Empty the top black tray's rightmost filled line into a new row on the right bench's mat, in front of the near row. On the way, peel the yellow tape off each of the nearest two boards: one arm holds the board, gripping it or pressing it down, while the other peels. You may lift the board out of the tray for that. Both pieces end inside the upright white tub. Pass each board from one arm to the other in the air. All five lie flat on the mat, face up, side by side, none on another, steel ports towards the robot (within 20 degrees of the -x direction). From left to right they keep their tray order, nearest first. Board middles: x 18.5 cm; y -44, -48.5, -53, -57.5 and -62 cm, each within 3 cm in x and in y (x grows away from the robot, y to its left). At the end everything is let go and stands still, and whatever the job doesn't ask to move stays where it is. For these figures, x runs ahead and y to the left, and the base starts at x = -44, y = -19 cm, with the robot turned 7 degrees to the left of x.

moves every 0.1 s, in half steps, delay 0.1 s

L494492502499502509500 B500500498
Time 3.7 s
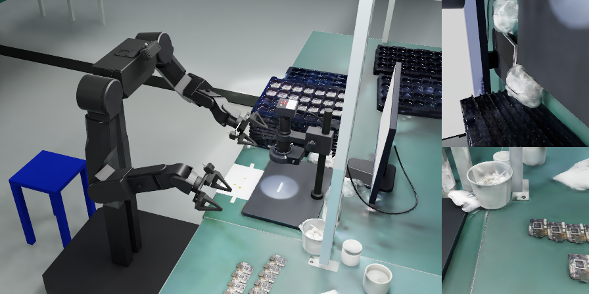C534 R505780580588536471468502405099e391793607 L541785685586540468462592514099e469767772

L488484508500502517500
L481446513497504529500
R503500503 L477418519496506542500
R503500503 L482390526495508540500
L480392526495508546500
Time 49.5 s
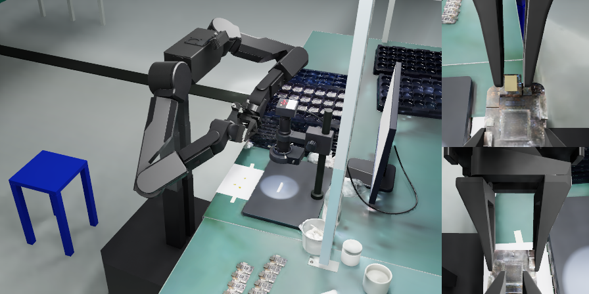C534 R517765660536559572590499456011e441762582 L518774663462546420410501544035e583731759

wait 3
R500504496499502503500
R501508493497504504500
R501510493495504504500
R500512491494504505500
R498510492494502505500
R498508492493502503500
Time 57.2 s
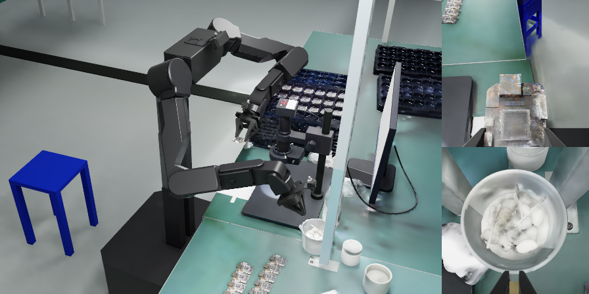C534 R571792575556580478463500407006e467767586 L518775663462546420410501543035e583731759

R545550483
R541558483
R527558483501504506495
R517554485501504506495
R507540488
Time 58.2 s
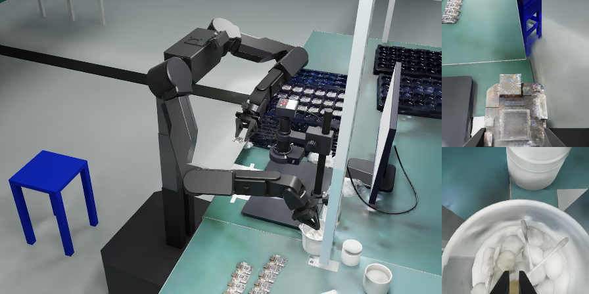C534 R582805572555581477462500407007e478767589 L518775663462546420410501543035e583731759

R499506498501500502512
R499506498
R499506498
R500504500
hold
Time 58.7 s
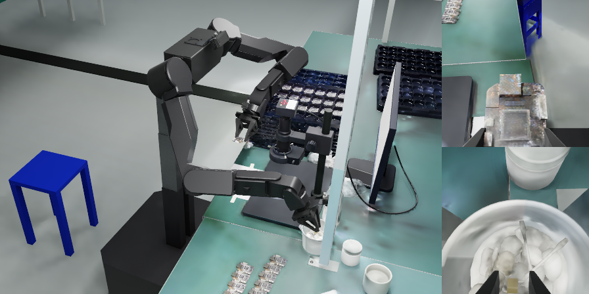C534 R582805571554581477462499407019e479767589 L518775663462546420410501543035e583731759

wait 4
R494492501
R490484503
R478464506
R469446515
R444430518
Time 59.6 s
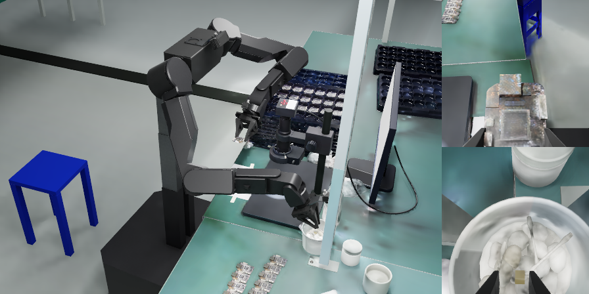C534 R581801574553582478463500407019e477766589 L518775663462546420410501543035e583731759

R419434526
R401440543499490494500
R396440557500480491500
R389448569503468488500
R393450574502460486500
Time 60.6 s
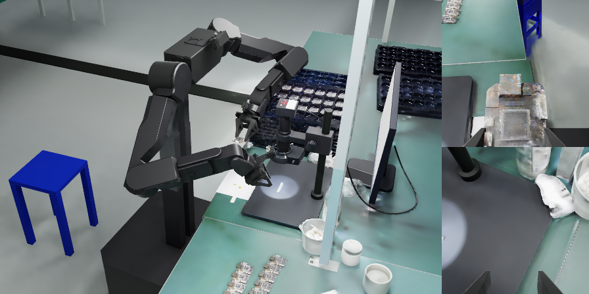C534 R540776602570570517515509401033e431757580 L518775663462546420410501543035e583731759

R402472578505450487509
R416480574505450487512
R424490572503450488509e455458499
R436496571505450487506e477480502
R443500570506450486500
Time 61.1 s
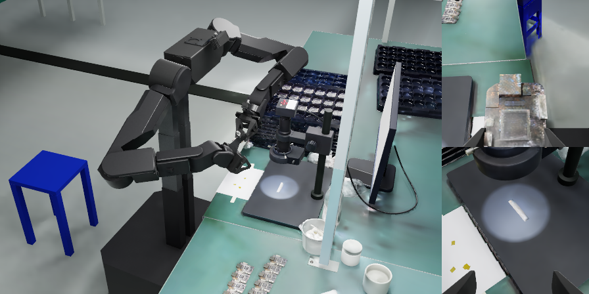C534 R520770622564557552559507420050e416743578 L518775663462546420410501543035e583731759

R449506565506452488500
R453512558505454491500
R472510562505464491500
R491506564504472489500
R502508568503480492500
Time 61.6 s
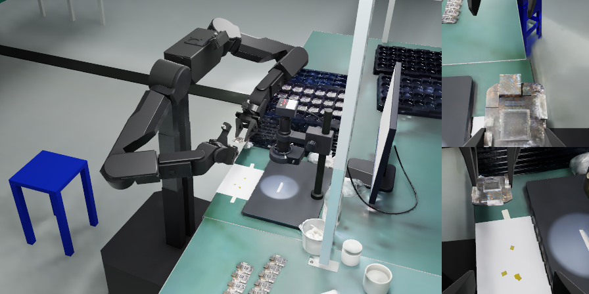C534 R510770639543548576586501450051e418746578 L518775663462546420410501543035e583731759

R512508561503490496500
R513504545501494497500
R506498535
R502496517
R496496511
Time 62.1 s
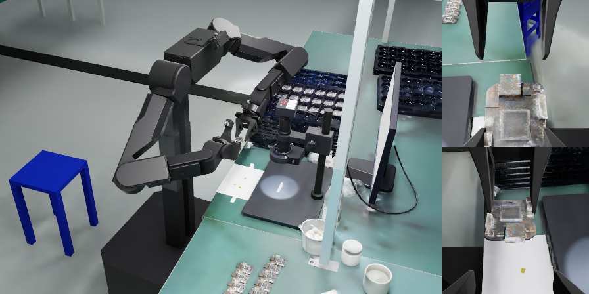C534 R512773649539546580590501456051e425755581 L518775663462546420410501543035e583731759

R496496506
R496496506
R496496506
R496496506
R497496504
hold
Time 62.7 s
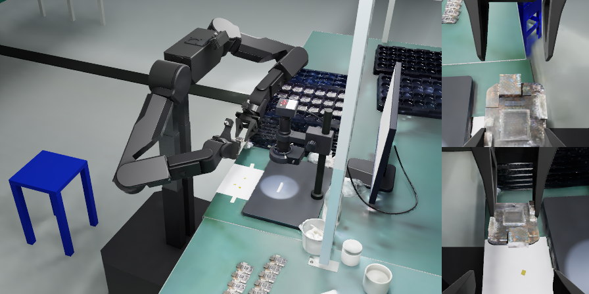C534 R512772650539546580590500456051e425756582 L518775663462546420410501543035e583731759

hold
hold
R503502505
R505502511
R511502523
R516500532
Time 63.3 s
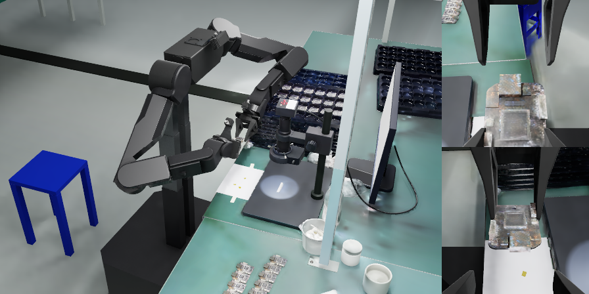C534 R512773651539547579590500456051e426757582 L518775663462546420410501543035e583731759

R515500535
R513500532
R510502520
R507502514
R503502505
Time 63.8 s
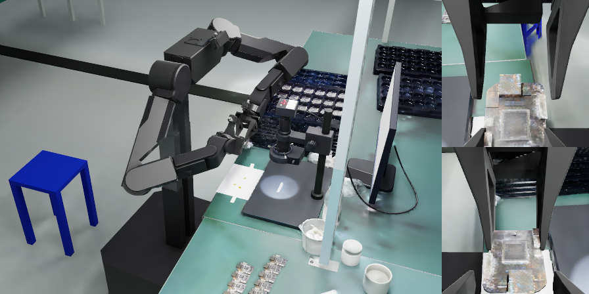C534 R516773658539546580590500456051e431762585 L518775663462546420410501543035e583731759

hold
hold
hold
R500498500500500500460
R502498499500500500460
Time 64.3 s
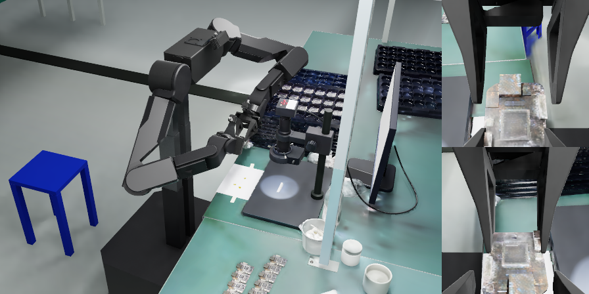C534 R516773658539546580590500456044e431763586 L518775663462546420410500543035e583731759

R500500500500500500463
R500500500499500498464
R500500500502500499464
R500500500500500500464
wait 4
L500500500502500499514
L500500500500500500512
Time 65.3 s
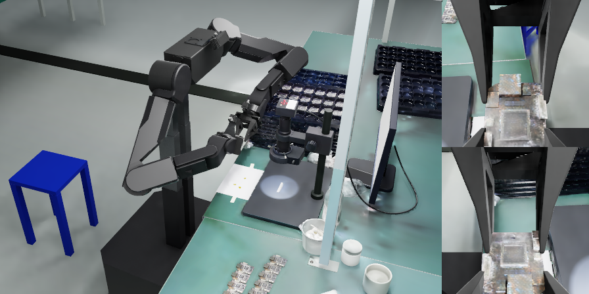C534 R516773658539546580590500456037e431763586 L518775663462546420410500543035e583731759

L500500500500502500511
hold
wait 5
L502498504
L504494509
R498500492 L518488523502498499500
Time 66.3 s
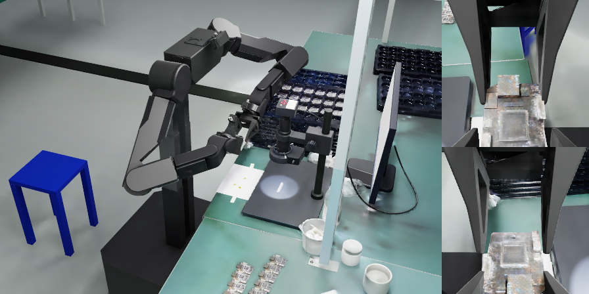C534 R516773658539546580590500456037e431763585 L518774663461546420410500544045e583730761

R496498487 L529482537
R488502466500506500490 L548476554507498497500
R482506444499512503490 L567474565513496494500
R474524419497526508490 L596472571516494488500
R472534409499534507490 L608472577521492488500
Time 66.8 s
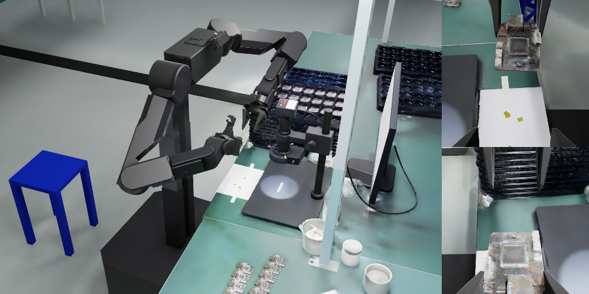C534 R515771652544544578588497452037e425759585 L528770676461553425410498545045e581717775

R474546395498546510490 L620474578521490483500
R478554386498554510490 L625480580521490483500
R476558385498556510490 L619486587520490486500
R475558383501556511490 L619490589520488486500
R478554384502556508490 L612496599519488489477
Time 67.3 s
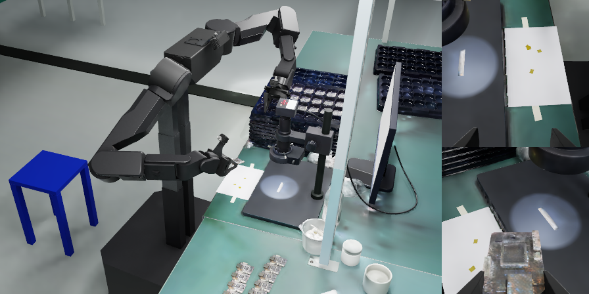C534 R511779627570546554562498421037e403750592 L552764697469570436410499543045e570698796

R478558384502558508490 L606498604517490490477
R474558386503558510490 L607502611519488489487
R472558387502556508490 L606502613519488489500
R470558386500556509490 L599506605517488490500
R468560387502556508490 L594510599515488490500
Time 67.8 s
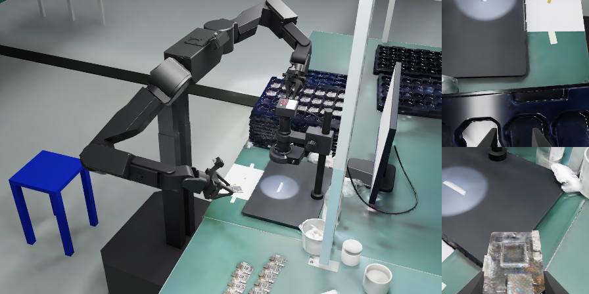C534 R509788599587547515518499402037e393753605 L573763723476581447408499540022e558693809

R467560389503556507490 L572526576512492492500
R468560387503556507490 L558536556508492494500
R472558391502552508490 L528552531505496497500
R482550393500548504490 L510568517
R484556408501536502490 L496562506
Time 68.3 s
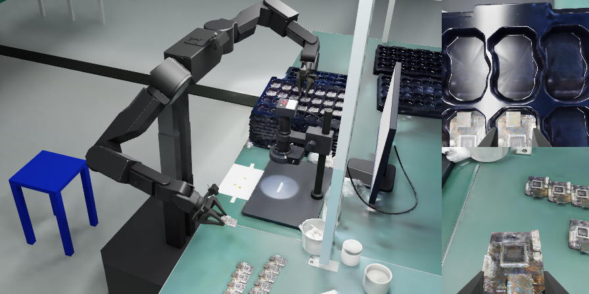C534 R504799572583550475472499404037e394761615 L587771737483586451406502535022e556693810

R482566422502528504490 L496554502
R482570440503518505490 L498538501
R486566458504508503490 L495530504
R488556475 L497518504
R486544480501502506490 L497514504
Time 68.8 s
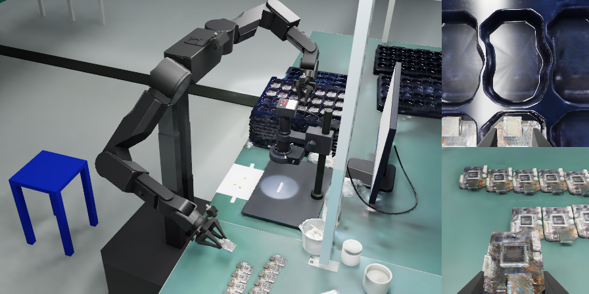C534 R502810557578550462456500410037e400767615 L587778737483585451406502535022e558695809

R491524491 L497512504
R494516496 L496512502
R496510495 L496512502
R496510495 L496512502
R496510495 L497510504
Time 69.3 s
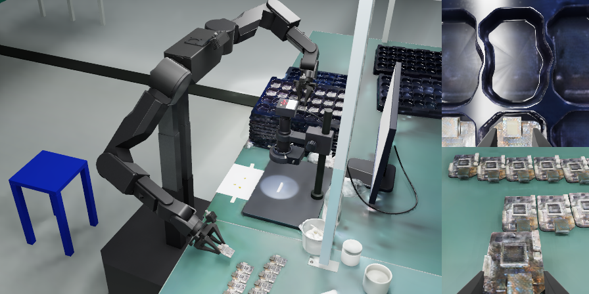C534 R501813556577551462456500410037e401768614 L587779737483586451406501535022e559696808

R495510498 L499506503
R495508498 L499504503
R496504497
R497502499
R499502498
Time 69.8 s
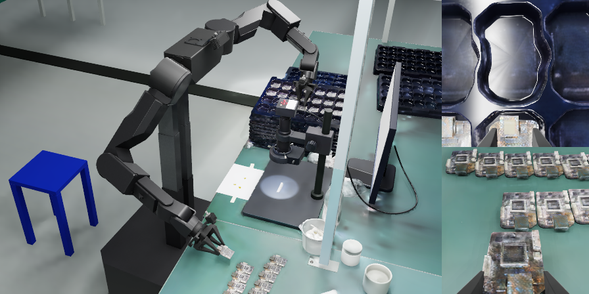C534 R501814556577551462456499410037e401768614 L587780737482586452407501536022e559696808

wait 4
R499508503 L502508499
R497516504 L504516498
R497528508 L501520497
R498536510 L501520497
R501532506 L502516499
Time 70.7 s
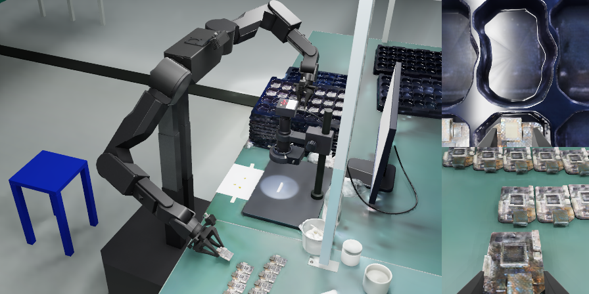C534 R500817556577551461456498410037e401768614 L587783737483586452407501536022e560697807

R501528506 L502512499
R501520506 L502510499
R501516506 L499512498
R503510505 L500508500
R503506505 L497506499
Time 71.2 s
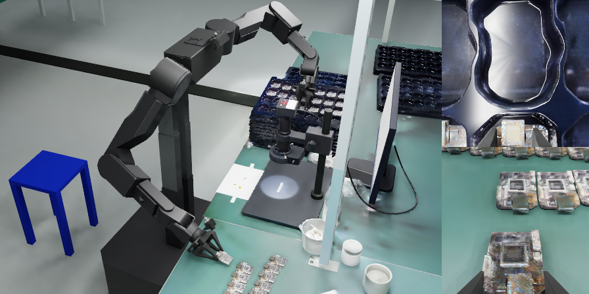C534 R500821556576552461456498410036e402769614 L588785737483586452406501535022e561697806

R505504506 L498506501
R503504507 L497506499
R503502505 L497506499
L497504499
L497504499
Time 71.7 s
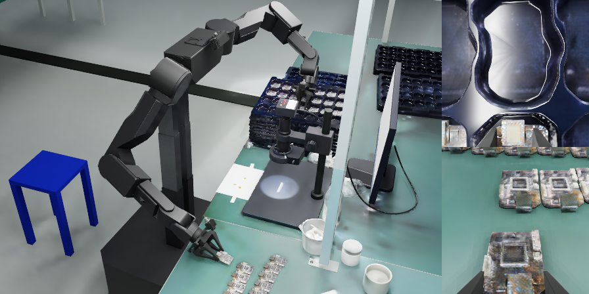C534 R500822556576552462456498410036e403769614 L588785737483586452406501535022e561697806

L497504499
R501500502502500499514 L499504498501500502485
R500500500500500500508 L499504498501500502485
R500500500500500500507 L500506500502500499491
L500506500502500499495
R500496500 L499506498500500500495
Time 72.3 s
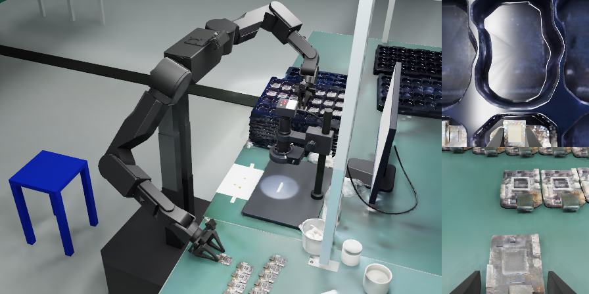C534 R500822556577552462456499410043e402769615 L588785737483586452407501535013e561697806

R498492501 L497506499501500502495
R493474503 L500504500
R486456509 L500502500
R482430522497494499500 L502492499
R475424536498486501500 L504484498
R486420558497470499506 L506464499
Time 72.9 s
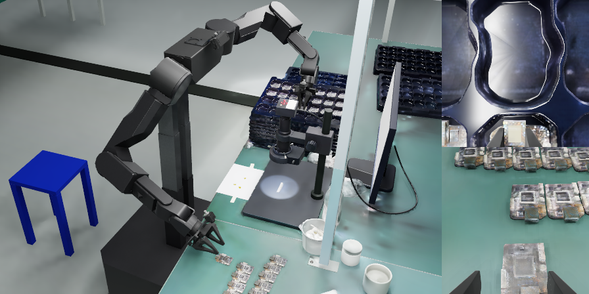C534 R499814560578552464458501409043e399766615 L588785737482586453407500536013e561697806

R497418572497460499507 L509444496
R504432591497450499505 L513422494496498495490
R507440603497444499500 L507414497496498495490
R508446605500442500500 L495416480493500495504
R510446608500442500500 L483426464494500496500
